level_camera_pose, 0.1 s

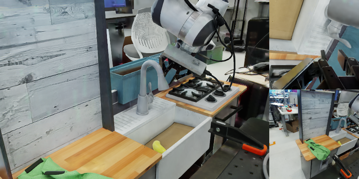R 122 315 866, -32 87 37, -88 -42 23, 25. Camera 445, 0 38 93, 100 0 0
R530579467468587537412458523025

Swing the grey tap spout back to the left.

R533575453467588534412459522025
